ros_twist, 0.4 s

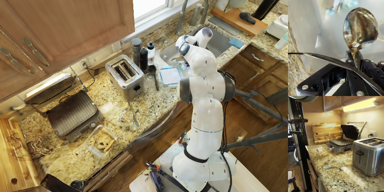R 597 -587 107, 38 -20 -91, -87 26 -42, 11. Camera 159 199 938, 36 -29 -89, -62 -79 0

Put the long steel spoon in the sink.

twist: {linear: {x: 0.017, y: -0.039, z: -0.124}, angular: {x: -0.14, y: 0.15, z: 0.02}}
gripper: {position: 0.000}
